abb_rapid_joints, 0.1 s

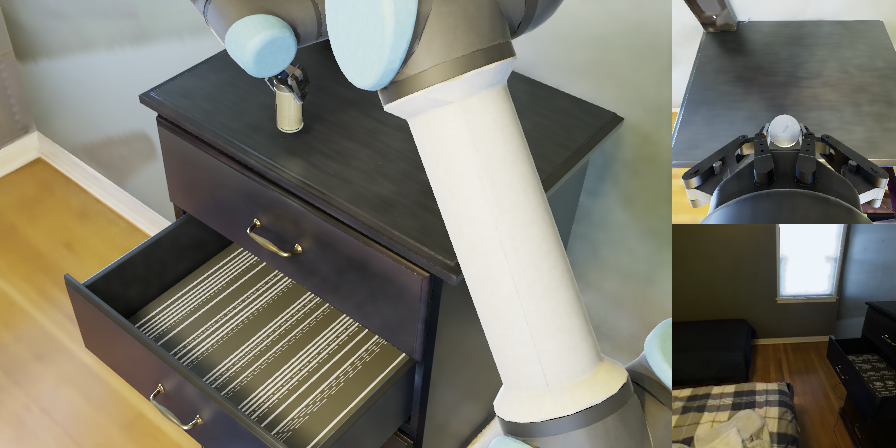R joints -196 -48 78 -129 -118 70, 732 -198 101, 0 -50 -87, -100 -2 1, 42. Camera -62 564 818, 50 -55 -67, -74 -67 0
MoveAbsJ [-196.4,-48.0,77.9,-129.4,-118.3,70.1], vmax, fine, tool0;
g_MoveTo 41.9;

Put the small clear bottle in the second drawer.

MoveAbsJ [-196.4,-48.2,78.0,-129.6,-118.4,70.1], vmax, fine, tool0;
g_MoveTo 23.7;
